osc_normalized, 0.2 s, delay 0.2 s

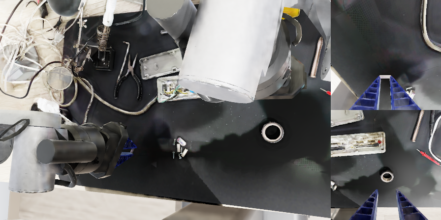R 262 -168 165, 0 0 -100, 1 -100 0, 31. L 154 144 55, 0 -1 -100, 92 -40 1, 18. Camera 179 -209 696, 10 38 -92, 3 -92 -38

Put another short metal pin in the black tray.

[-0.054, 0.105, -0.057, -0.007, -0.002, -0.012, 0.42, 0.008, 0.187, 0.020, 0.000, 0.000, 0.000, 0.79]
